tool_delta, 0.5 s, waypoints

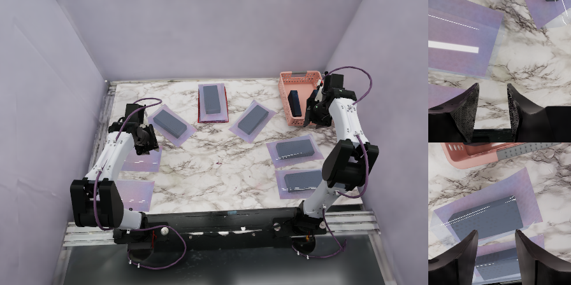R 415 810 546, 6 92 38, 98 1 -18, 47. L -240 842 440, 6 92 38, 95 -17 27, 34. Camera 959, 1 87 49, 100 -1 0

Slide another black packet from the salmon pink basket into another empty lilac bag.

R586478518506521487505 L532426498512480501495
